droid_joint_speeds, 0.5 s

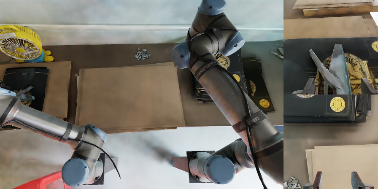R joints -65 -92 -94 -83 91 115, 515 -210 288, 0 0 -100, -100 0 0, 48. L joints -21 -141 -52 -123 74 166, 410 789 97, 0 -76 -64, -100 1 -1, 73. Camera 66 16 1002, 34 0 -94, -2 -100 -1

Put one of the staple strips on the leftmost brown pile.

[0.00, 0.00, 0.00, 0.00, 0.00, 0.00, 0.45, -0.25, 0.53, -0.72, 0.53, 0.00, 0.16, 0.16]
